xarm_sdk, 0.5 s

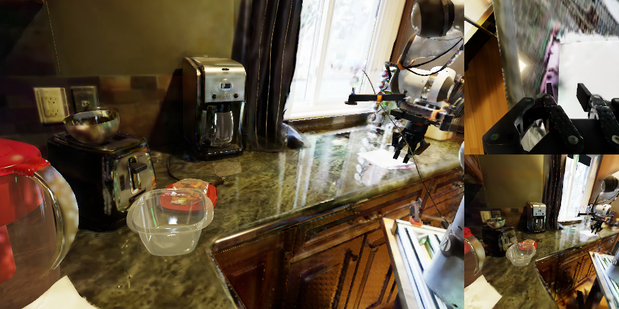R 538 37 31, -18 19 -97, 74 67 0, 40. Camera -595 344 409, 87 30 -38, 35 -94 5
arm.set_servo_cartesian([538.1, 36.7, 30.9, -179.9, -15.1, 132.4])
arm.set_gripper_position(379)

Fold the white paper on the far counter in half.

arm.set_servo_cartesian([539.4, 35.6, 11.7, -180.0, -14.9, 132.4])
arm.set_gripper_position(376)
